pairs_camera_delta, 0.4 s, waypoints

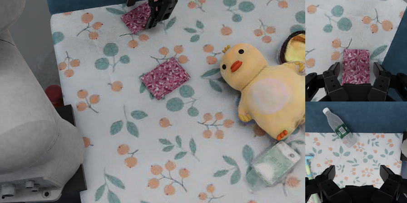R 233 363 335, 2 39 92, -98 21 -7, 85. L -26 -197 896, -30 57 76, -59 -74 32, 65. Camera 769, -1 -39 -92

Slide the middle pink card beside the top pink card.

L: position x=+3 y=-1 z=-9 rotation rx=-0.1 ry=-0.2 rz=+0.1
